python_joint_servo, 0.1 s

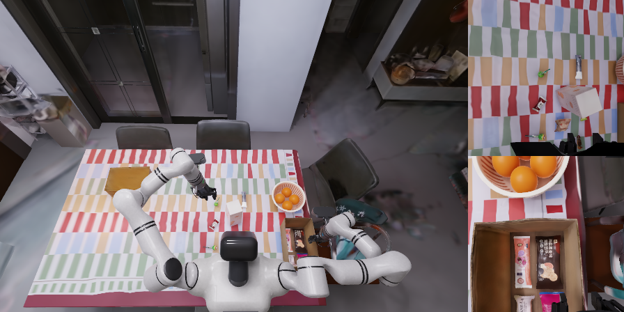R joints 2 48 -112 -110 -98 -69 202, 196 -393 141, 3 4 -100, 0 -100 -4, 39. L joints -79 -58 120 79 69 97 -234, 333 118 358, 0 -25 -97, 0 -97 25, 30. Camera -111 26 1373, 55 -1 -84, 0 -100 1
right.servo_j([0.029, 0.835, -1.963, -1.922, -1.716, -1.207, 3.532])
right.gripper.move(0.039)
left.servo_j([-1.373, -1.008, 2.099, 1.378, 1.197, 1.691, -4.077])
left.gripper.move(0.030)

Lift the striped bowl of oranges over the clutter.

right.servo_j([0.017, 0.721, -1.866, -1.959, -1.584, -1.252, 3.522])
right.gripper.move(0.040)
left.gripper.move(0.029)
